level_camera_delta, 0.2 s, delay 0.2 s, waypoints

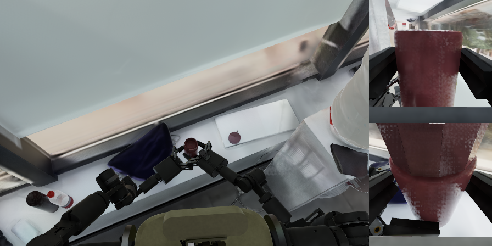R 1 1278 483, -62 47 63, 72 0 69, 76. L 6 1319 485, 76 8 64, -65 0 76, 66. Camera 1518, -2 90 43, 100 2 0

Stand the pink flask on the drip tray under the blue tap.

R498499502500500500499 L502497501502501500488
